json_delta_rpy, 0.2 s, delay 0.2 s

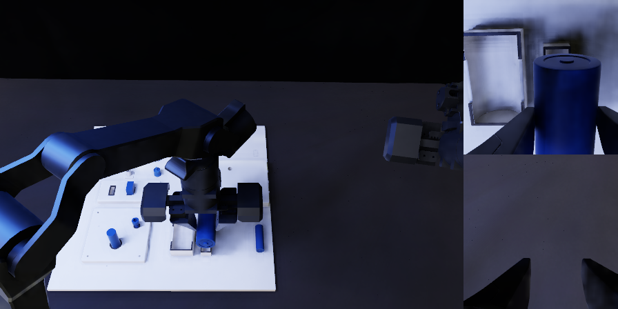R 332 -301 212, 69 -11 -71, -16 -99 0, 27. L 272 59 69, 3 -1 -100, 2 -100 1, 30. Camera -117 2 705, 65 2 -76, 2 -100 0

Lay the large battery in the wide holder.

{"right": {"grip": 0.33}, "left": {"position": {"x": -0.8, "y": 7.5, "z": -1.0}, "grip": 0.27}}
